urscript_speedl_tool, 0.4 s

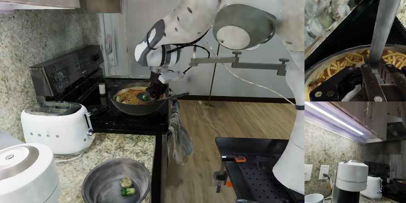R 19 399 893, -7 99 8, -76 0 -65, 19. Camera 491, 0 41 91, 100 0 0

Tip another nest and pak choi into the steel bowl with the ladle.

speedl(in_tool([-0.044, 0.001, -0.086, 0.20, 0.05, -0.42]), a=5)
rq_move(255)
